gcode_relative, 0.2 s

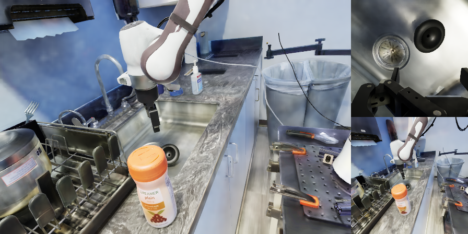R 623 -16 192, 10 -13 -99, -61 77 -16, 87. Camera 267 524 542, 39 -80 -46, -92 -36 -15

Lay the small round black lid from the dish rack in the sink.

M2
